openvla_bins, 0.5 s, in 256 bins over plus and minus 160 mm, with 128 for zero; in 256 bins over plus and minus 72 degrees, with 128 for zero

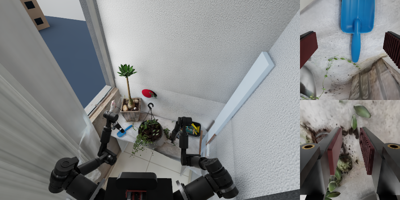R 238 412 1272, 0 69 73, -65 55 -52, 24. L -295 302 1284, 13 53 84, -69 -56 46, 84. Camera 1254, 1 -68 -73

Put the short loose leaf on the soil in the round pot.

131 147 141 128 127 126 71 128 128 128 128 128 128 255
